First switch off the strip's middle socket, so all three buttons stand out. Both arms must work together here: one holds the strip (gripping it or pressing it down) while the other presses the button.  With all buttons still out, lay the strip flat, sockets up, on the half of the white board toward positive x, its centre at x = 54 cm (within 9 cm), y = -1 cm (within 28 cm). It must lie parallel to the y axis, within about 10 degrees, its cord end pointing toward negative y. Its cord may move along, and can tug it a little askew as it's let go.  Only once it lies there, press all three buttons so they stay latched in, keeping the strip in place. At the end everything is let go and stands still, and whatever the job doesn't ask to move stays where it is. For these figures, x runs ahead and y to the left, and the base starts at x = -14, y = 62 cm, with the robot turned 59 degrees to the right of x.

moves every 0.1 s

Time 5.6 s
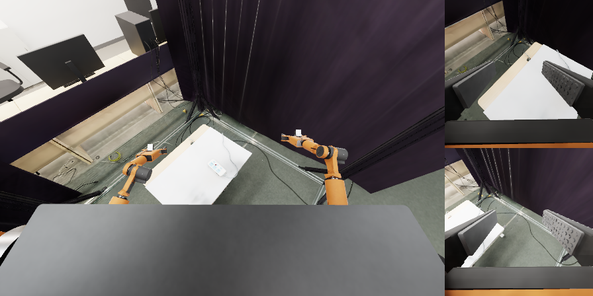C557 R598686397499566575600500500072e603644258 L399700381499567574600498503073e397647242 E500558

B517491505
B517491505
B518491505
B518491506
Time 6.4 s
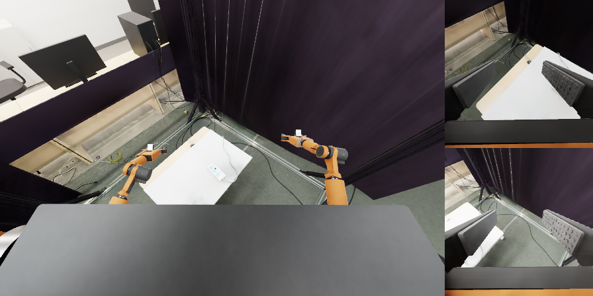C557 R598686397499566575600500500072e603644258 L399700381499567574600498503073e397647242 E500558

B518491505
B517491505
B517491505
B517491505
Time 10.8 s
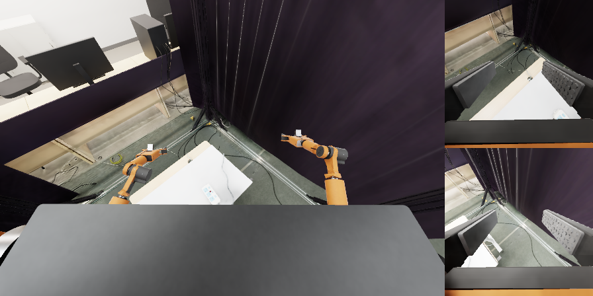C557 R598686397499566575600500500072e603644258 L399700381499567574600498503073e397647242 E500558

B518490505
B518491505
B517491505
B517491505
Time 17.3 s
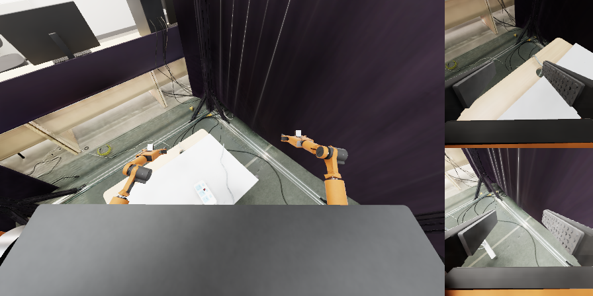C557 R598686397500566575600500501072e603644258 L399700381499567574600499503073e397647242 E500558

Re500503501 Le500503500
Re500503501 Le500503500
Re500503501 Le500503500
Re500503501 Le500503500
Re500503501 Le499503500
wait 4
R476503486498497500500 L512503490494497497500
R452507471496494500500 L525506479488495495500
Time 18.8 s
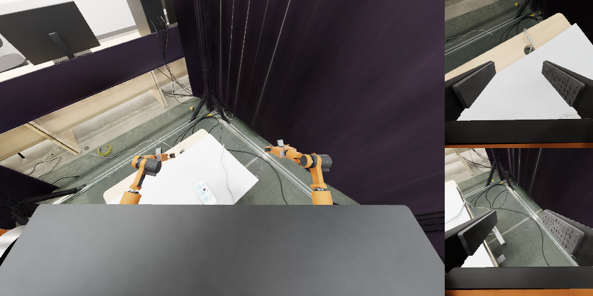C557 R568691378490573567599500514072e591647248 L415704366501585552598489516073e411647247 E500558

R444509466495493500500 L529505476486495493500e507499515
R445509466495493500500 L528506476486495495500
R445508466495493500500 L529505477486495494500
R445508466495493500500 L529505476486494494500e506498516
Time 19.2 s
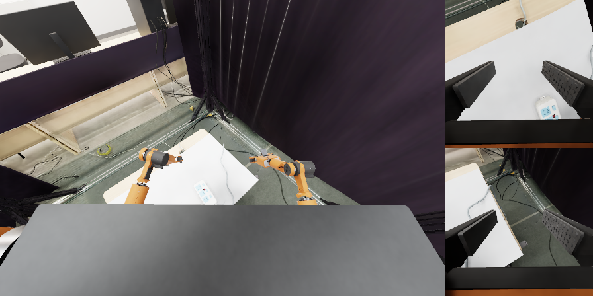C557 R544695364484578560597501525072e581647241 L428707356506594533595484527073e417646254 E500558

R444508466495493500500 L529505476486494494500e499498515
R444508466495493499500 L528505476486496494500
R445507466495493500500 L529505476487495494500
R445507466495493500500 L530505476487494494500e503497513
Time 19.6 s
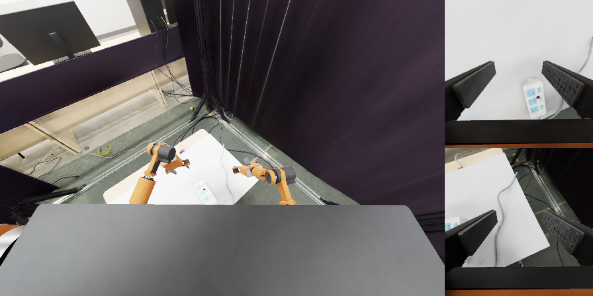C557 R520697349478582552594503535072e571645237 L441709345513598513590482539073e420644259 E500558

R445508466494493500500 L528505476486494494500e496497516
R444507467495493500500e485497501 L525505478486496494500
R444507467495493500500e488498504 L524506480486495494500
R446507467495492499500 L522507481487495494500e497497514
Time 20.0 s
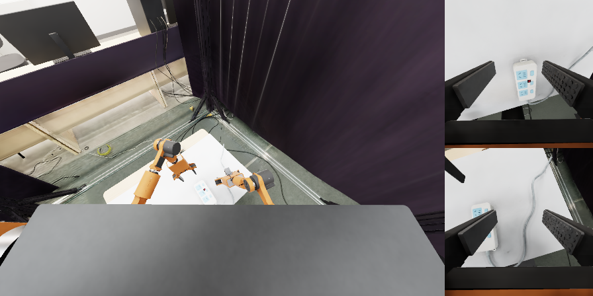C557 R497701333473587543589505545072e562643236 L452712335522597494585484550073e422642265 E500558

R445508467495493500500 L520507484491497496500e489500508
R445509467495493500500 L516508486495499498500
R454512472495493500500e491498515 L515511487495498498500
R463514478496494500500e498501520 L515513487494497498500e493501503
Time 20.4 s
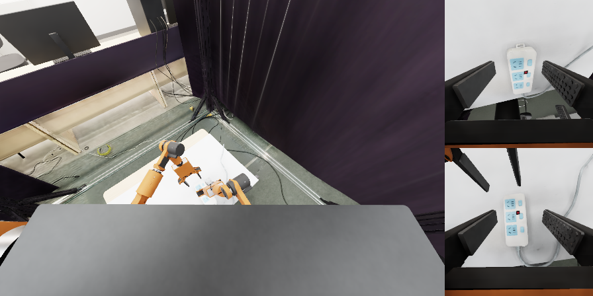C557 R475706320470589533584509553072e554641238 L459716329527595485582486555073e420642267 E500558

R471518483497494499500 L515514487494498497500e488501505
R473522484496494500500 L513514488494499497500
R484512491498497500500e498500512 L508508494497499499500
R496502499e503502508 L501502499
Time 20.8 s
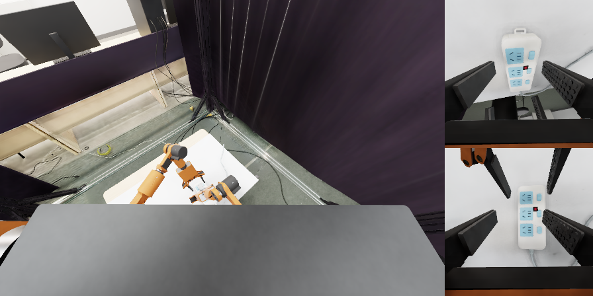C557 R466712314468591527581511557072e553640243 L463720325530593479581487557073e419642268 E500558

Le495501501
Le495501501
hold
hold
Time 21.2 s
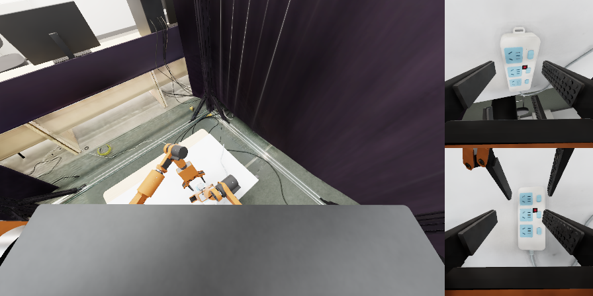C557 R466712315468591528581511558072e553640244 L464720325530593480581487557073e418642268 E500558

hold
R501511504 L499510498
R500521509 L498519497499499499500
R500522510 L501514499
R500520510500499500500e507502522 L503507502e488499508
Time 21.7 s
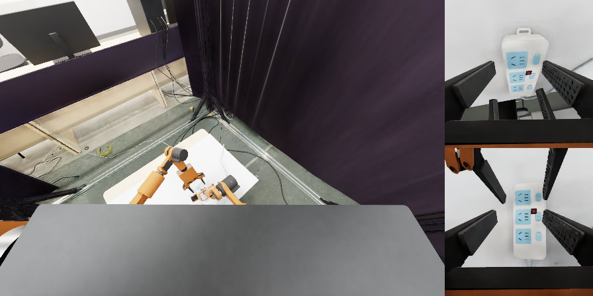C557 R466720318468591527581511558072e553640247 L464725325531593479580487558073e417642268 E500558

R499513506e509502520 L503505503e486499509
R500506504 L502503503
R500503501 L501501502
L500501500
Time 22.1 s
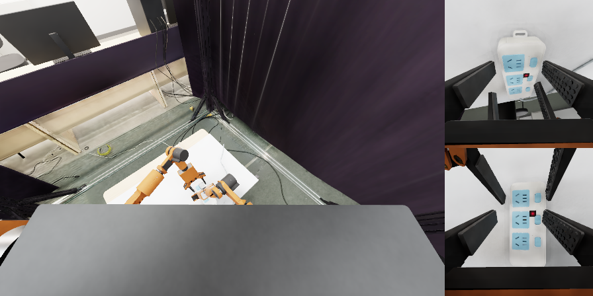C557 R466723319468591527581511558072e555640251 L464727326530593479580487558073e414642270 E500558

hold
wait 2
L503502501501501501500
L505503501501502501500
L503502500
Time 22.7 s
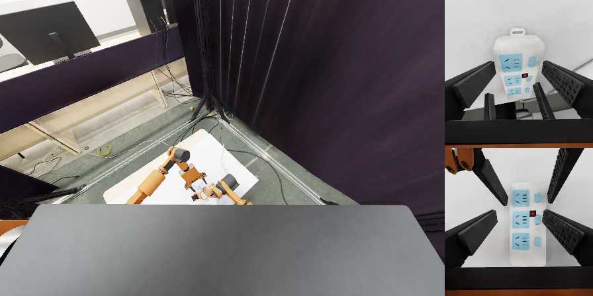C557 R466723319468591527581511558072e555640251 L465727326530593479581487557073e414642271 E500558

L502502501500501500500e491498508
L503503502500502500500e490497511
L502503502500503500500
L503503501
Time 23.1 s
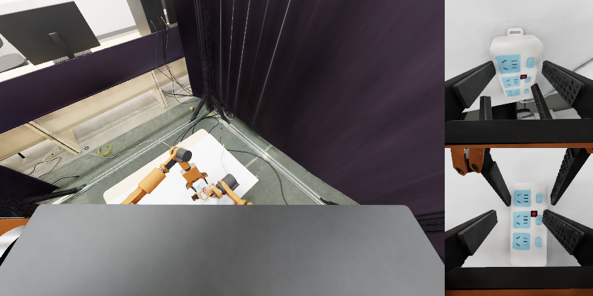C557 R466723319468591527581511558072e555640251 L467728326529593478583487555073e412641274 E500558

L502504501499502501500
L502504501e496496511
L501502501e493498508
L500503500500501502500
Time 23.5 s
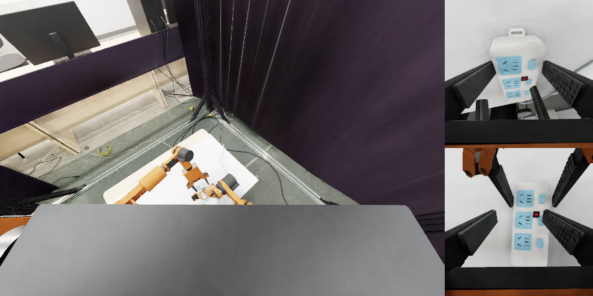C557 R466723319468591527581511558072e555640251 L468730326527593477584489553073e412640277 E500558

L500504500499501503500
L500503500
L500503501498500502500
L499505500497500504500e500493515
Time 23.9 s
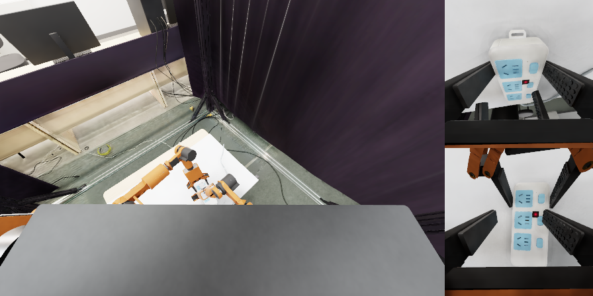C557 R466723319468591527581511558072e555640251 L468731326523594474585493553073e413638280 E500558

L500503501498500503500e498494513
L501503501499501503500
L500504500498500504500
L500503500498500503500
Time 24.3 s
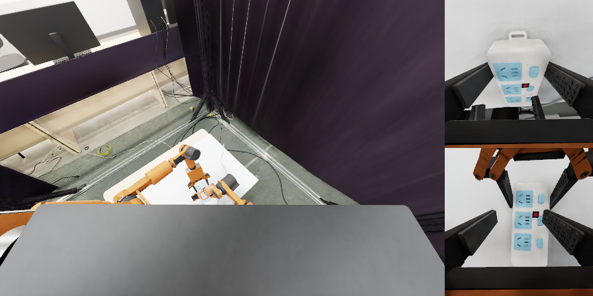C557 R466723319468591527581511558072e555640251 L467733326518594471585499553073e415636285 E500558

hold
Le496499503
Le495499503
hold
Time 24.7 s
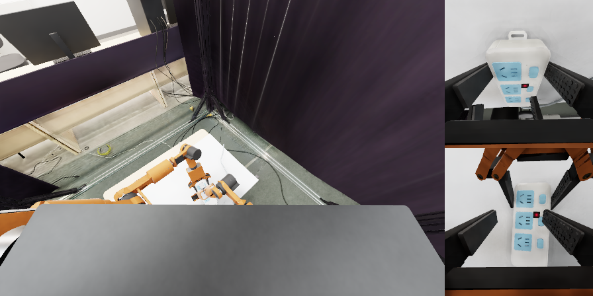C557 R466723319468591527581511558072e555640251 L468733326518594471585500552073e415635286 E500558

hold
hold
R500501500499502500500 L500501500500500500483
R499503501499503500500 L500501500500500500483
R500504501500503500500 L500500500500500500488
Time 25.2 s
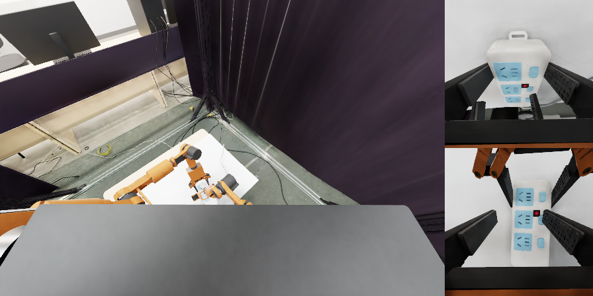C557 R467724319469591528582511556072e555640252 L468733327518594471585500553070e415635287 E500558

R499504501500504500500 L500500500500500500488
R499505501e504501509 L500501500500500500488
R499505499e507502511 Le492498505
R500504501 Le491498506
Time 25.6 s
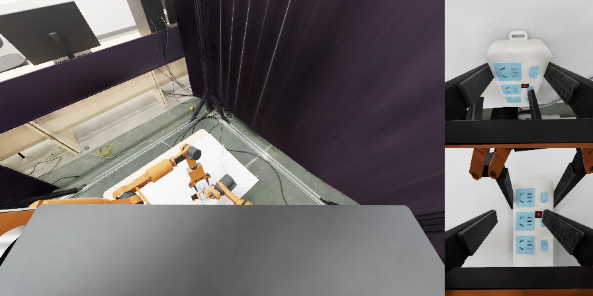C557 R466725320470591528584511554072e555640254 L468733327518594471585500553070e413634288 E500558

R500504501
R501504499
R502504498
R503504498e508502506
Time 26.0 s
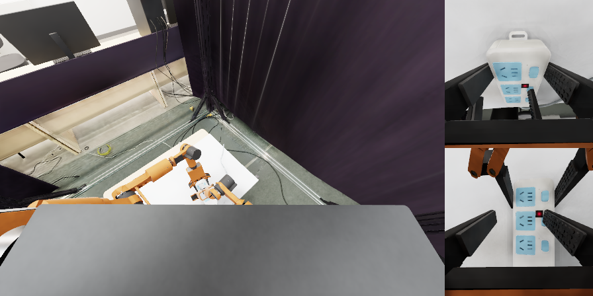C557 R465726320469591529584511554074e556640254 L468733327518594471585500553070e413634288 E500558

R503505498e509503508
R503504499
R502503499 Le493498505
R500493500 Le493498505
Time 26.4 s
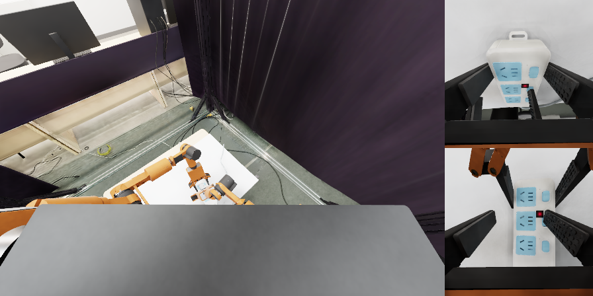C557 R466726320469591529583511554074e558641256 L468733327518594471585500553070e411633289 E500558

R499484501
R499479499e504501506
R499476496e506501505
R508474487
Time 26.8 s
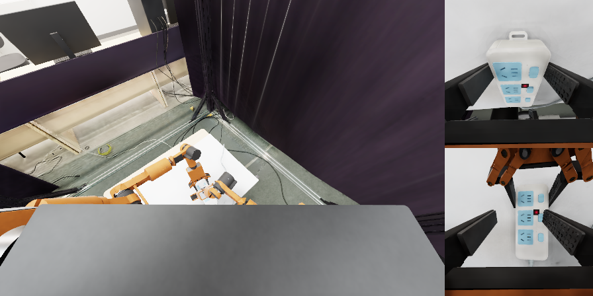C557 R467717318470591528584511554073e560642256 L468733327518594471585500553070e411633289 E500558

R515472478
R518479474
R517484474
R517485474 Le494498504
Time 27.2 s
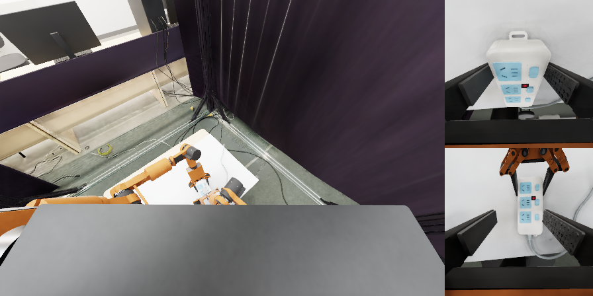C557 R474707307470591528584511554073e567645249 L468733327518594471585500553070e411633290 E500558

R517485474e519506487 Le494498504
R510492485e512503496
R503500497
hold
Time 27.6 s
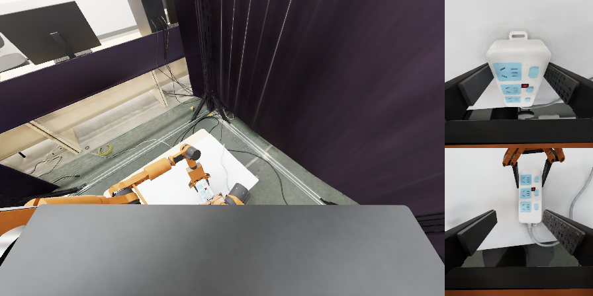C557 R477704301470591528583511554073e571646246 L468733327518594471585500553070e410633291 E500558

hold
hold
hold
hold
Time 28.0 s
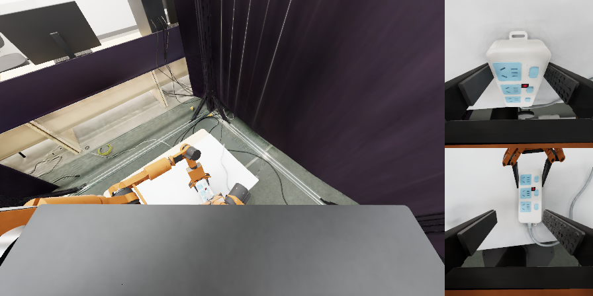C557 R477705301470591528584511554073e571646246 L468733327518594471585500553070e409633290 E500558

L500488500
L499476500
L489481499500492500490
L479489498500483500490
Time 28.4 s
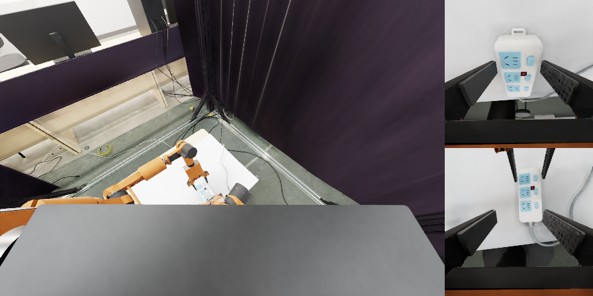C557 R477705301470591528584511554073e571646246 L465725327521594473580500560063e404635287 E500558

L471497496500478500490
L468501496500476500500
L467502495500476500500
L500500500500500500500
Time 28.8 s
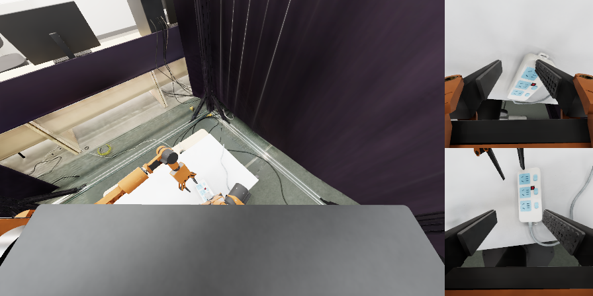C557 R477705301470591528584511554073e571646246 L454725325527594480559500581056e392640275 E500558

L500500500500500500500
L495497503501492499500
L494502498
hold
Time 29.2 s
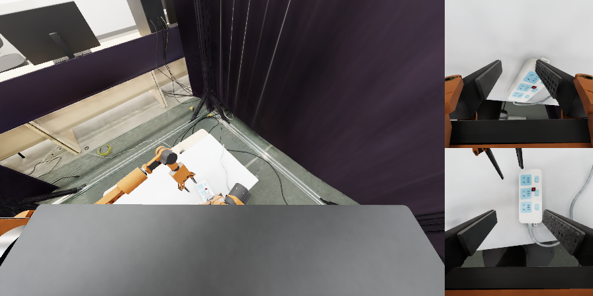C557 R477705301470591528584511554073e571646246 L452725326528594481556500583056e391640274 E500558

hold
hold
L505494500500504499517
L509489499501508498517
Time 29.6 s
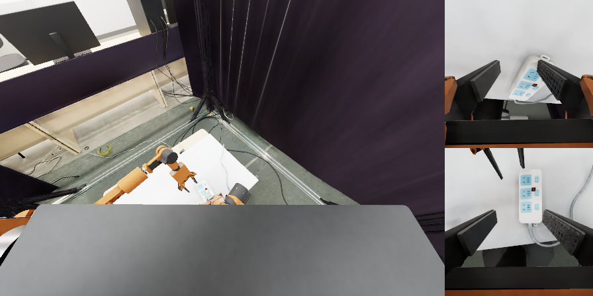C557 R477705301470591528584511554073e571646246 L454723325528594480559499580065e392639275 E500558

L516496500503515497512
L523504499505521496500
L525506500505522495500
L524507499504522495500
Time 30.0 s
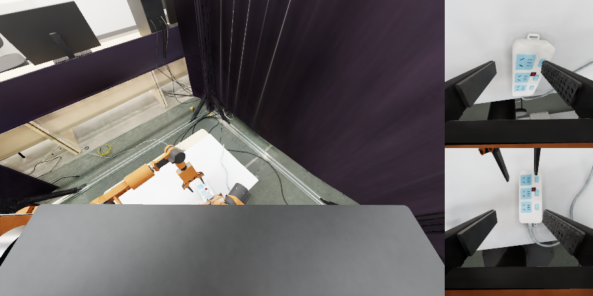C557 R477705301470591528584511554073e571646246 L463725325528593478581489557072e395638280 E500558

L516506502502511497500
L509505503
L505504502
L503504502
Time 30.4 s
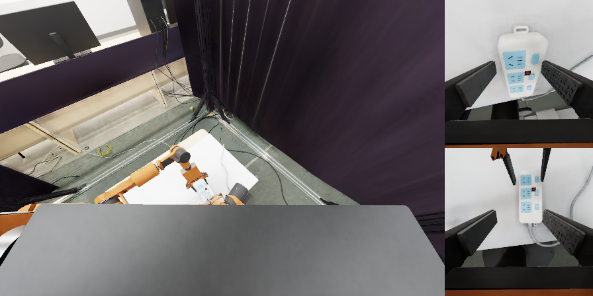C557 R477705301470591528584511554073e571646246 L467727326528593477584487553072e399637283 E500558

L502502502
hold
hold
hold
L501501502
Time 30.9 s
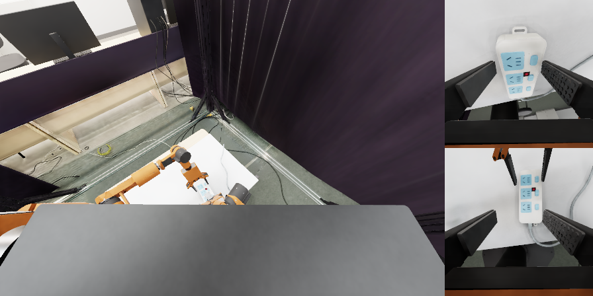C557 R477705301470591528584511554073e571646246 L468727326528593477584487553072e399637284 E500558

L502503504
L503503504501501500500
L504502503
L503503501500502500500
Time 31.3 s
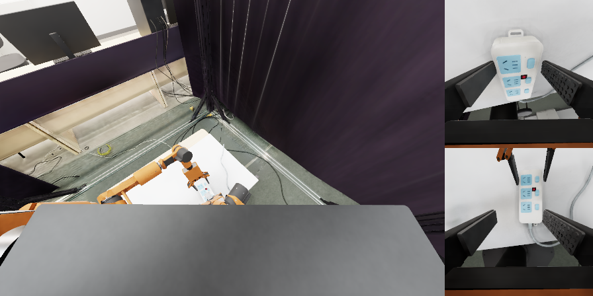C557 R477705301470591528584511554073e571646246 L469728327528593477585487552072e401636285 E500558

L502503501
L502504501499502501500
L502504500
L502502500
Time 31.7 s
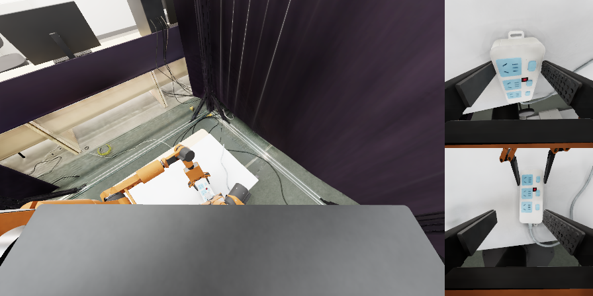C557 R477705301470591528584511554073e571646246 L469730328527593476586488550072e403635287 E500558

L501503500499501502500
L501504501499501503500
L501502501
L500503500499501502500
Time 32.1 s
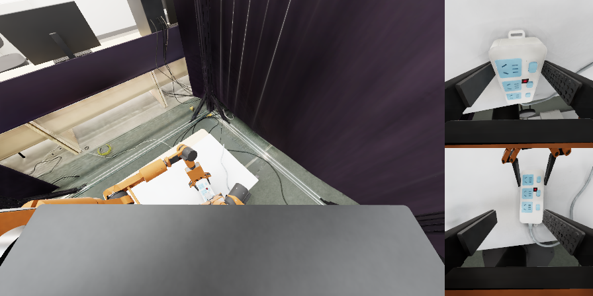C557 R477705301470591528584511554073e571646246 L470731328524594474587492549072e406634289 E500558

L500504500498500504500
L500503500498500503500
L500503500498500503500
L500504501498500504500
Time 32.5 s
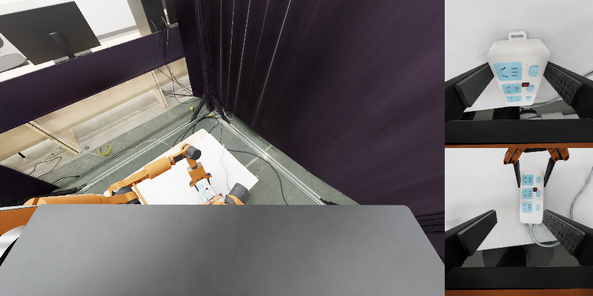C557 R477705301470591528584511554073e571646246 L470733327519594471587498549072e410632292 E500558

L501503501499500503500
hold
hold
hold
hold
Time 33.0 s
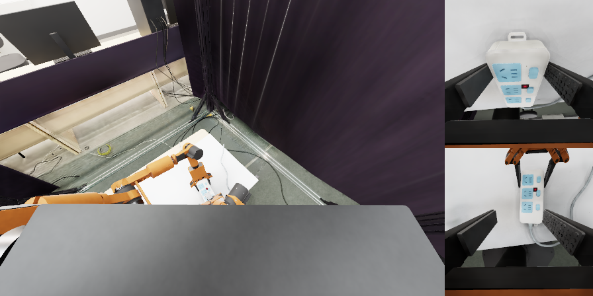C557 R477705301470591528584511554073e571646246 L470733328517594471587500549072e412631293 E500558

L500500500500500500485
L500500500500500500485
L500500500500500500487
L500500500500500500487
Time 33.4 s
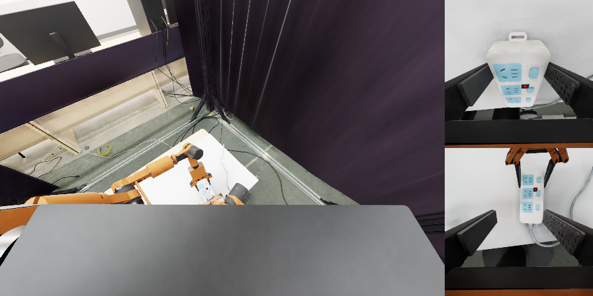C557 R477705301470591528584511554073e571646246 L470733328517594471587500549070e412631293 E500558

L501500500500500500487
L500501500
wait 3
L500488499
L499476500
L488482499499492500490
